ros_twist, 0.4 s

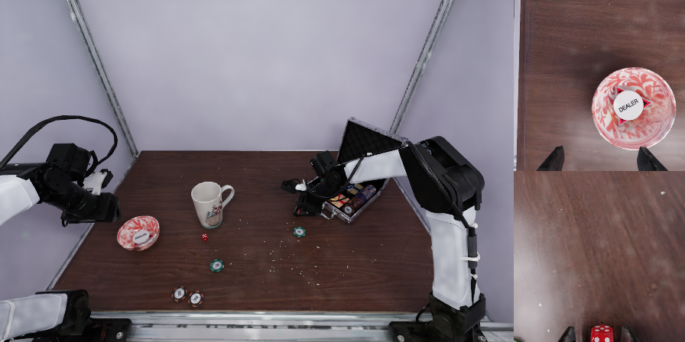R 380 -131 23, 15 53 -84, 95 -30 -3, 37. L 238 409 151, 41 1 -91, 4 -100 0, 57. Camera -178 6 652, 77 1 -63, 1 -100 0

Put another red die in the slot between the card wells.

right_twist: {linear: {x: 0.000, y: -0.001, z: -0.002}, angular: {x: 0.01, y: 0.00, z: 0.00}}
right_gripper: {position: 0.005}
left_twist: {linear: {x: 0.000, y: 0.000, z: 0.000}, angular: {x: 0.00, y: 0.00, z: 0.00}}
left_gripper: {position: 0.056}
